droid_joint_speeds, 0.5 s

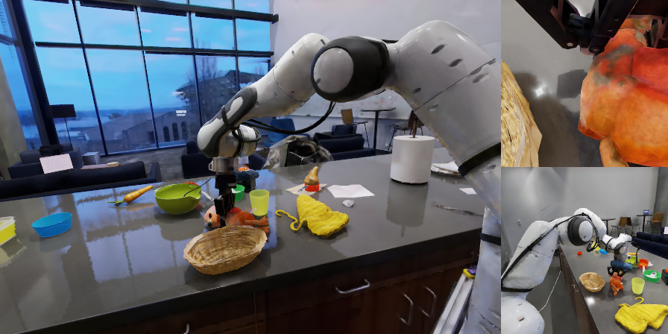R joints 8 39 -7 -88 17 119 -39, 674 77 36, -12 18 -98, 53 -82 -22, 37. Camera 37 500 424, 73 -63 -26, -66 -75 -6

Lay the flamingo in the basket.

[0.01, 0.01, -0.02, 0.01, 0.02, -0.01, -0.01, 1.00]
